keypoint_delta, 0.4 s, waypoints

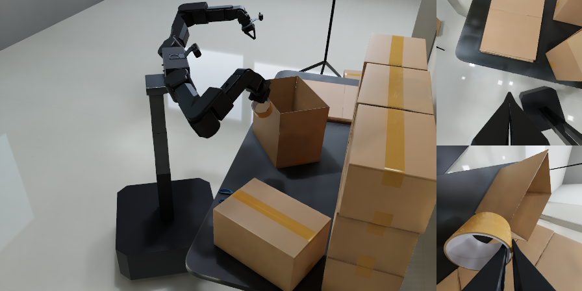R 210 899 1689, 40 73 56, 42 -69 60, 8. L 209 892 2425, 50 87 -4, -8 0 -100, 0. Base. Camera 1297, 0 56 83, 100 0 0

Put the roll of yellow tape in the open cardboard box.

R534491530486511488477525484 L501499500498501500498501500 B500500501
